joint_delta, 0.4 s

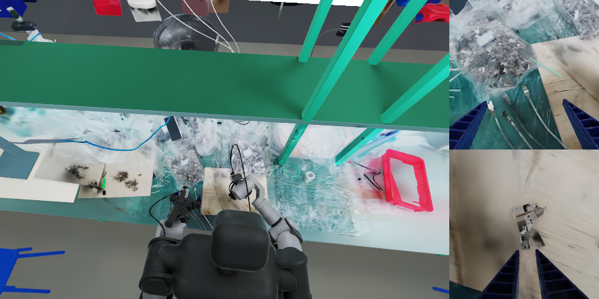R joints -41 -14 36 -88 -26 94 -71, 377 -52 42, 17 9 -98, 48 -88 0, 23. L joints 25 10 -5 -133 13 47 96, 342 222 109, 80 -12 -59, -15 -99 -1, 103. Camera 7 21 1367, 45 2 -89, 9 -100 2

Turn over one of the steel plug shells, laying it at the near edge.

R486489517507479490513499
